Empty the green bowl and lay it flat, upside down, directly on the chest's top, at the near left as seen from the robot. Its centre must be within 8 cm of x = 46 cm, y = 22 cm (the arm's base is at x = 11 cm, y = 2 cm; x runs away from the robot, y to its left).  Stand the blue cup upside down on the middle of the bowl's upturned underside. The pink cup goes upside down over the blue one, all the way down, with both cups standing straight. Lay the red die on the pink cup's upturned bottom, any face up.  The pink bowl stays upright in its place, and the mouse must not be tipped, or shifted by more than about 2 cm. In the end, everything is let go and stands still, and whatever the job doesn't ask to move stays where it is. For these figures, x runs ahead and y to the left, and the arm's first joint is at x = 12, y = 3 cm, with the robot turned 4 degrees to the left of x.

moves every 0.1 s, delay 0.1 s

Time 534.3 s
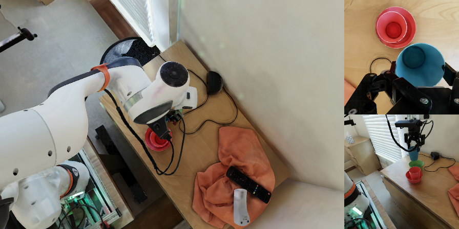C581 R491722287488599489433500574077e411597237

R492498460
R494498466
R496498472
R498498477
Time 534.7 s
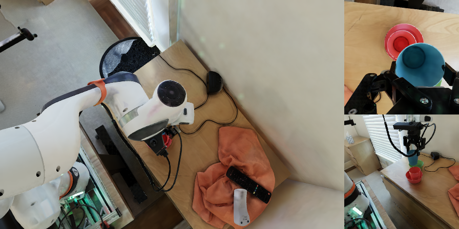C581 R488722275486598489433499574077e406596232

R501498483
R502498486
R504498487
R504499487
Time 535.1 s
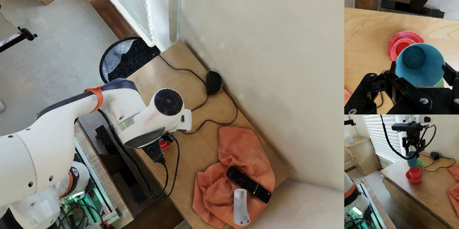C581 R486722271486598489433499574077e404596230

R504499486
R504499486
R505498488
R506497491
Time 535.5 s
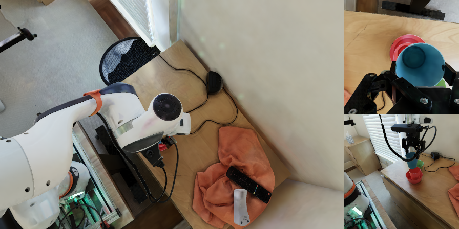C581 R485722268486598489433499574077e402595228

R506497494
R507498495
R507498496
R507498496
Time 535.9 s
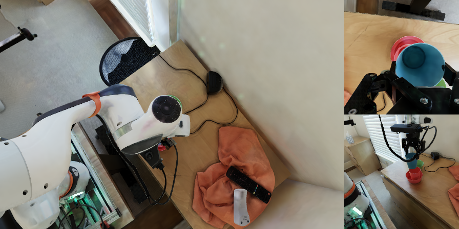C581 R485722267486598489432499574077e402595228

R506498497
R505498498
R504498499
R503499500
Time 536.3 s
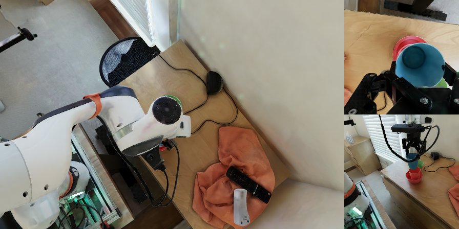C581 R486722266487598488431499573077e402595228

R502499501
R502499501
hold
hold
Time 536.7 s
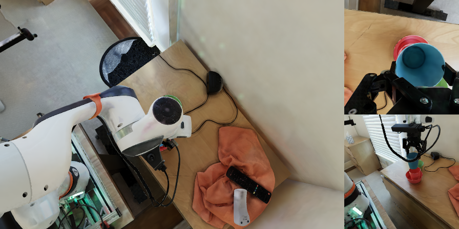C581 R487722266487599489431499572077e402595228

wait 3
R500505501
R501509501
R502522502
R503534503
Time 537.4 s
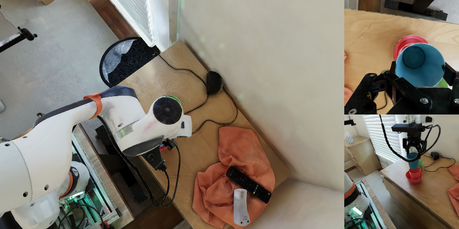C581 R487722266487598488431499572077e403596228

R504546504
R502554503
R500546503
R499541502
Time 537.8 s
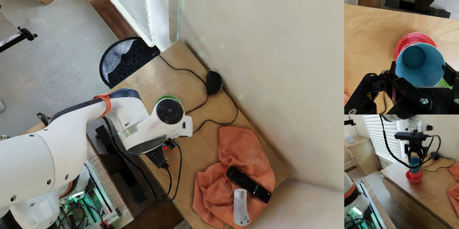C581 R488735266487598487431500572077e410597233

R499536503
R498527503
R497521503
R496514503
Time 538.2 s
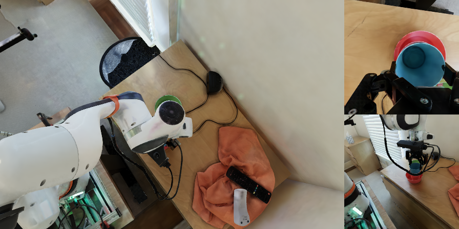C581 R489742266487598486430501572077e416598237

R496508504
R496505504
R496504504
R496504504502502499514
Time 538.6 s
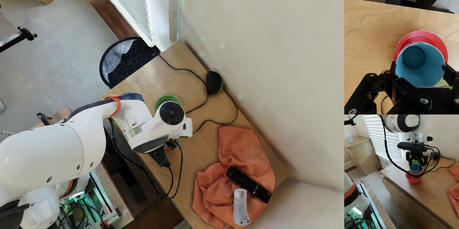C581 R489744266487598486430501572077e417599238

R496504504502502499511
R495504503502502500511
R495503503501501500505
R497502502
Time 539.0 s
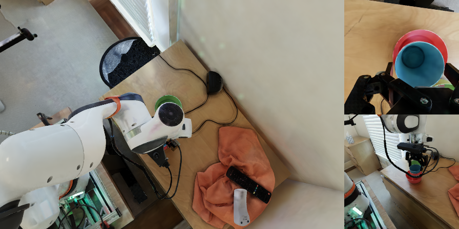C581 R488745266487598488431500573088e417599238

R498501502
R500491502
R502481503
R504470515501501499500
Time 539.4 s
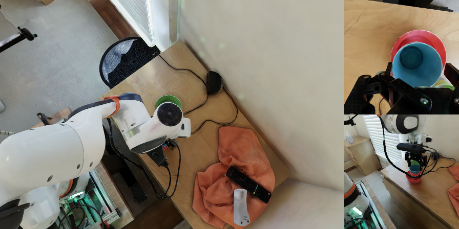C581 R488745267487598488431500573088e417599238

R506460526501502499500
R504469538502504499500
R503482544501505498500
R501496543501505498500
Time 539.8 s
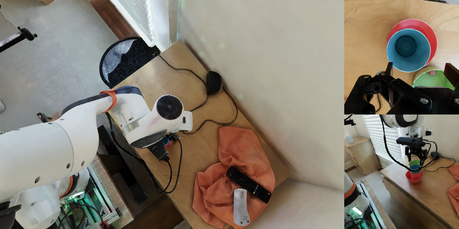C581 R490737277491599492432499573088e414598237

R502510538500505499500
R506519533500505499500
R509523528499504499500
R510523524499504500500
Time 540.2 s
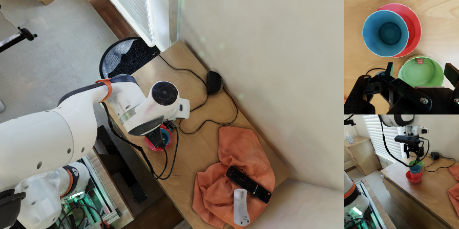C581 R489739286492599494434499575088e416599240

R510520521499503500500
R509513516499503500500
R508510514499503500460
R507508513500503499460
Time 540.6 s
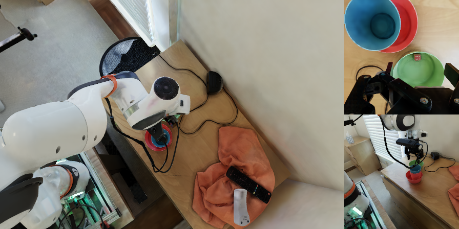C581 R490745290492599494435499576086e420601245

R506507513500503499460
R505508512500502500460
R505508512499502500463
R506508512499502500472
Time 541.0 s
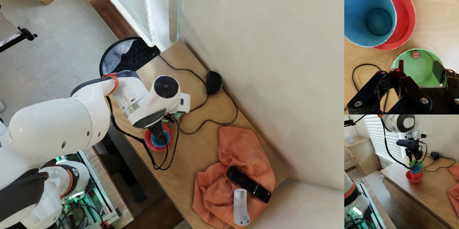C581 R490747292493600495435499576049e422602246

R506507511499502500482
R505505509499502500492
R505503507
R505501506
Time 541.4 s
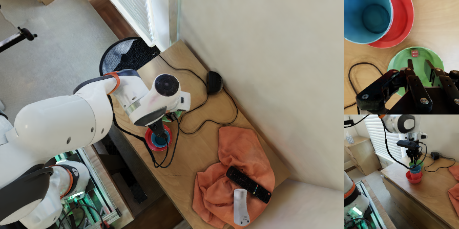C581 R491748294493600495435499576026e423603248

R504500506
R504500505
R503501504
R502501502
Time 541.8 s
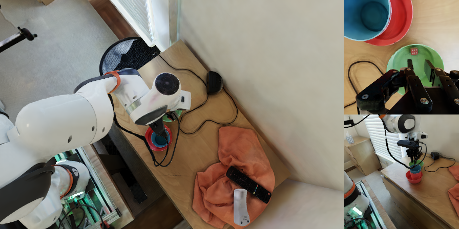C581 R492748295493600495436500577026e424604249

hold
hold
R499499497
R499499497
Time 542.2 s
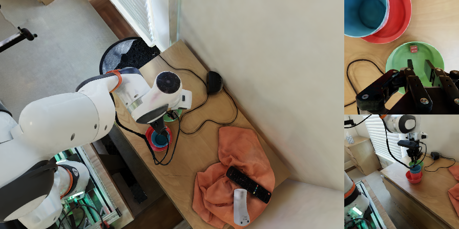C581 R492749296493600495437500578026e425604249

R499498497
R500498498
R500498498
R500498498
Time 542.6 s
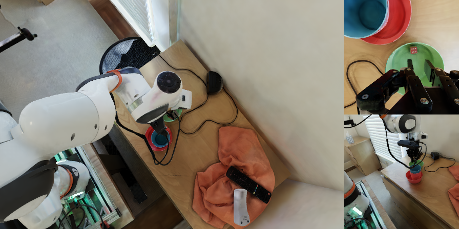C581 R492749296492600494437500578026e425604249

R500499498
R500499498
hold
hold
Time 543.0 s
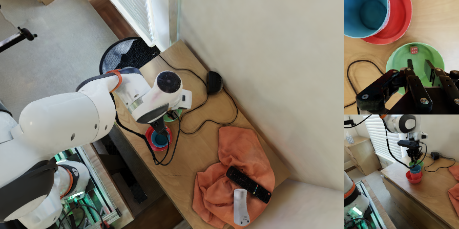C581 R492749296492600494437500577026e425604249

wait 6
R498508499
R497518498
R496530497
R497541497
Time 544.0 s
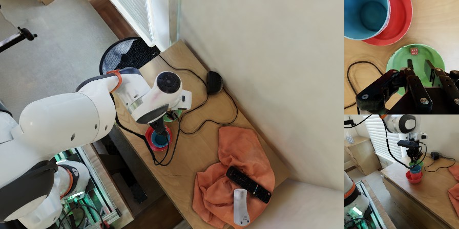C581 R491750295492599493437500577026e425604250

R499543499
R500541500
R501533501
R502525502
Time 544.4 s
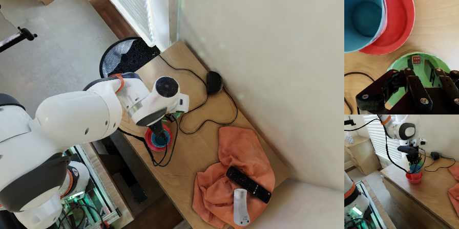C581 R490759294492599493436500577026e429607253

R503517503
R504512503502501498500
R504509503502501498500
R504508503
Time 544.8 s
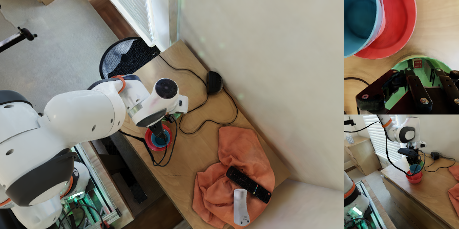C581 R489762294492599493436500577026e431609254

R503508503
R503508502
R502508502
R501506501
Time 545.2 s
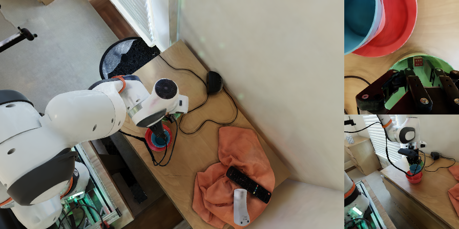C581 R490763294493600494436501577026e432609255

R500504501501501500473
R500501501501500500473
R500499501501500500477
R500499500500499500486
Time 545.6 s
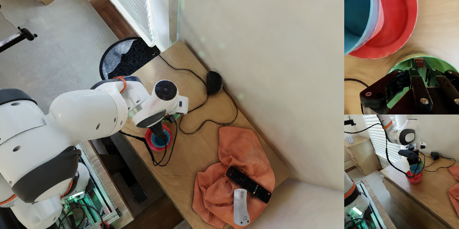C581 R490765294493600494437500578014e433610255

R500499500500499500486
R500499500500499500486
R500489500
R501479501
R501458502
R501439502
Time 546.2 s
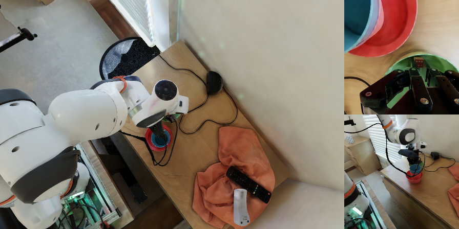C581 R491763295494600495438500578014e430608254

R486439498
R472446494
R456468490
R446487486
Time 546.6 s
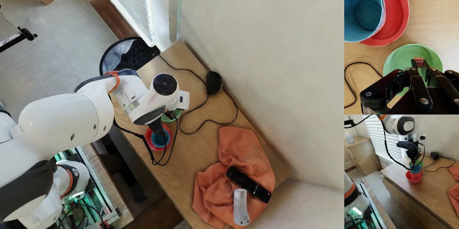C581 R489749296494600496437499578014e423603249

R442499485
R458501488
R468507491
R477511493
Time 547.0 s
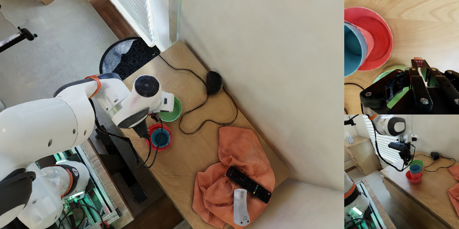C581 R474750293492600495436499577014e416600245

R480514494
R482515496
R486513497
R490513499
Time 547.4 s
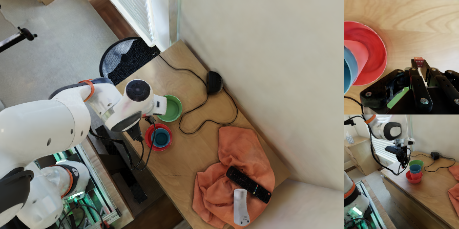C581 R469754291493600495436499577014e416600245

R493512500
R495512501
R496512502
R496512502
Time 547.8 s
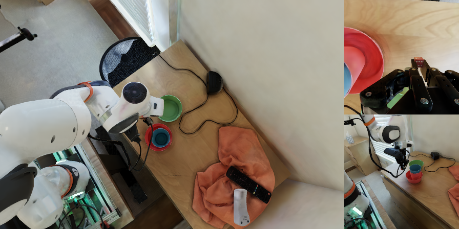C581 R467757291493600495436499577014e417601246

R496512502
R496509502
R497506502
R498503502
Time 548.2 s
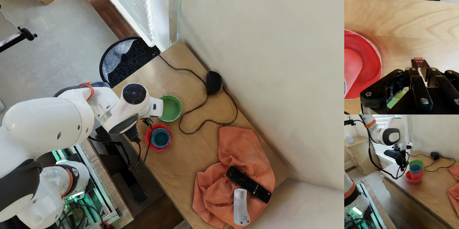C581 R467759291493600495436499577014e419601248

R498501502
R499501502
R499501502
hold
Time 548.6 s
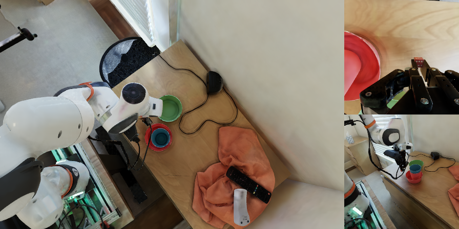C581 R466759291493600495437500578014e419602248

hold
R501501499
R502500498
R502500499
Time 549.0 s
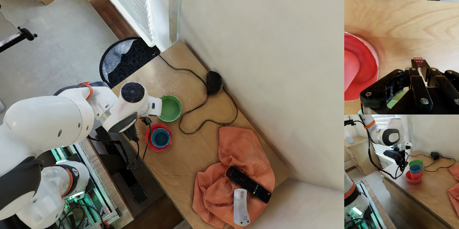C581 R466760291493600494437500578014e419602248

R502500499
hold
hold
hold
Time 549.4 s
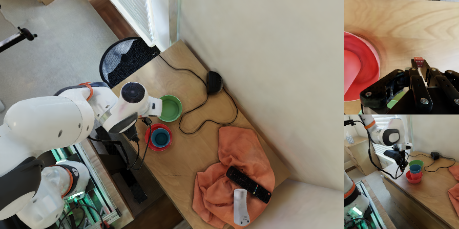C581 R466760291494600494437500578014e419602248

hold
R500502500
R500504500
R500510500
R501515500
R501515500
R501514500
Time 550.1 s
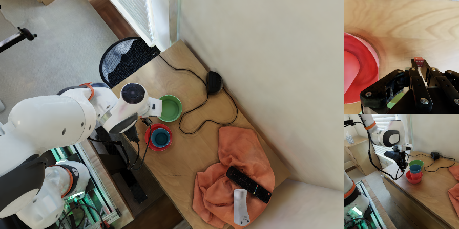C581 R466762291494600494437500578014e420603250

R501509501
R502504502
R503501503
R503500503
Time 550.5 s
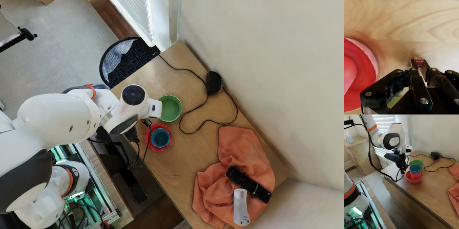C581 R466765290494600494437500578014e422604252

R502500502500500501518
R502500502500500501518
R501500502500500501518
R501500501500500501509
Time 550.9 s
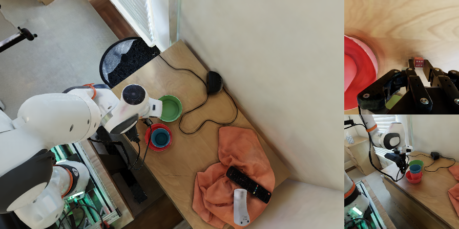C581 R466765291494600494437500578032e423604252

hold
hold
R499490499500502498500
R499480499500504496500
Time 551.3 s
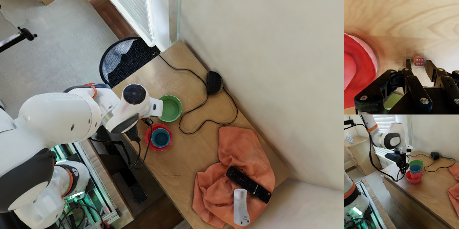C581 R467765291494600494437500578032e422604252

R502464501499509490500
R503449502499513484500
R506449504499516481500
R507455506499518479500
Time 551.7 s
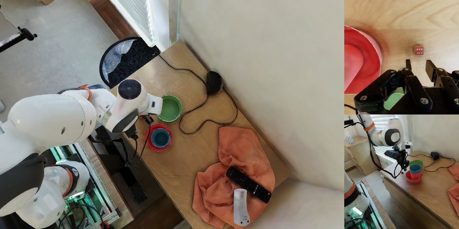C581 R471757294506600493445509583032e418602248

R510464506500519479500
R514472507500520479500
R518476509499520479500
R522476512499520479500
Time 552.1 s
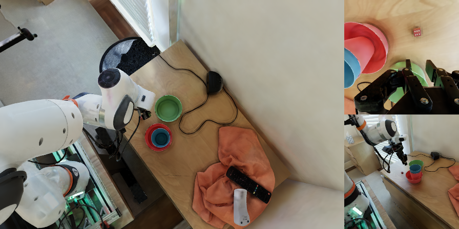C581 R475749296522597490462519591032e413599244

R524476515499519478500
R524476517499519477500
R524480518499518477500
R524486519499518477500
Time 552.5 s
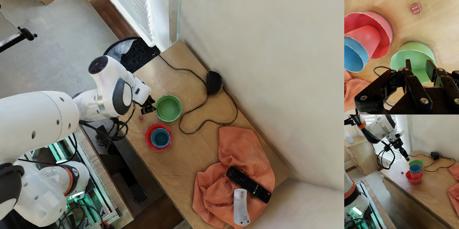C581 R483741300542589481488527596032e412599246

R524495519499518478500
R525502520499518478500
R526506520499518478500
R527508521499517478500
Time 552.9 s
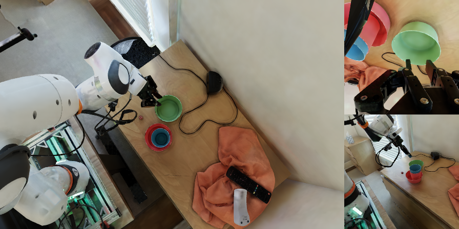C581 R489739304554579472509528595032e414601251

R527509522499517478500
R526509521499516479500
R520507518499512483500
R518506516499510485500
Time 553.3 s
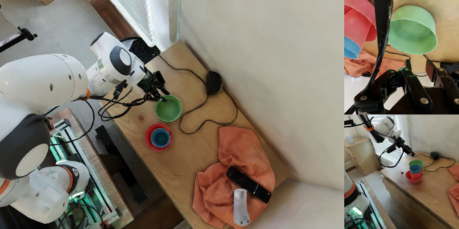C581 R496741308562567460531526591032e418607263

R516504514499508486500
R514502512500507487500
R512502511500506489500
R511501510500505490500
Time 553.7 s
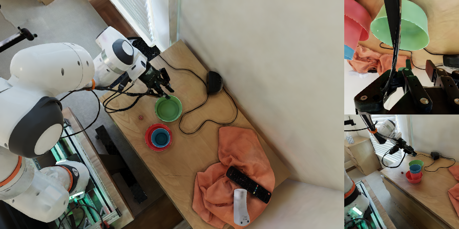C581 R500742311565559453542523588032e421613271

R511501509500505491500
R510501508499505491500
R509501507499505492500
R506501506500503494500
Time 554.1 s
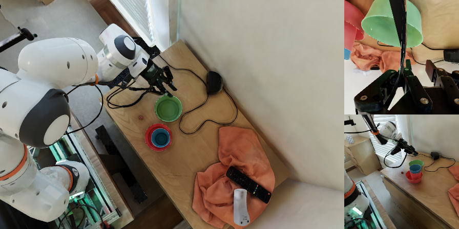C581 R502742313567554449549520585032e422617275

R503501504500502495500
R501500502500501497500
hold
R500498501
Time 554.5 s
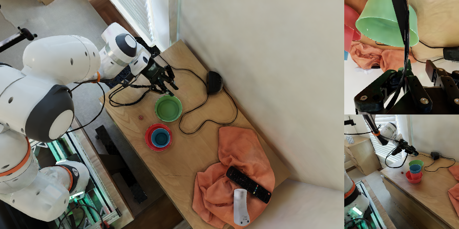C581 R504743314567552447551519584032e422619278

R500498501
hold
hold
hold
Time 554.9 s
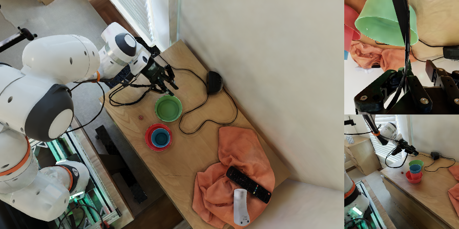C581 R504742314568551447551519584032e422619278

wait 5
R502506497
R505512494
R508522491
R510529489
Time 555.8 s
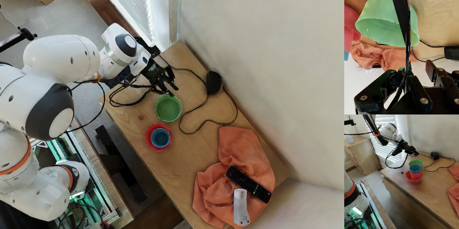C581 R504744313568550446552519583032e422620279

R508530491
R507528494
R505522498
R505517500503499501500
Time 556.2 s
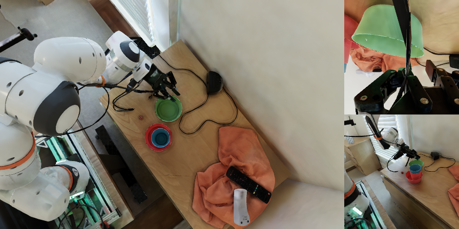C581 R506751309568549445552520583032e424624281

R504511502503499501500
R503507502503499502500
R503505502503499502500
R502505502503499502500
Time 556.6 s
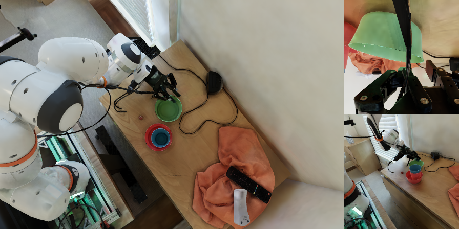C581 R506753309568548445553519583032e425625282

R502505502502499502500
R502505502502499502500
R502504501502499502468
R501503500501499501468
R500502500501499501472
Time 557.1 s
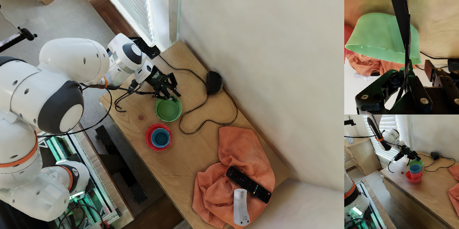C581 R507754310568550447552518584018e426625282

R498501500500499501482
R497501500500500501491
R497500499
R496495499
